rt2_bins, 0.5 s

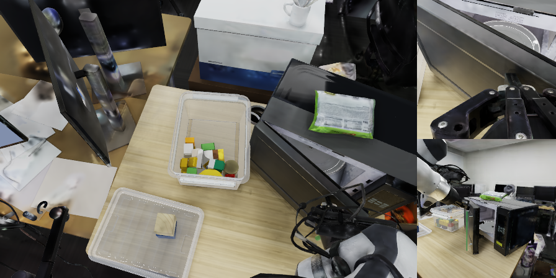R 498 -214 235, 84 9 -53, 12 -99 3, 0. Camera 244 18 889, 46 13 -88, 27 -96 0

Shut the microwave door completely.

0 147 97 125 131 103 116 255
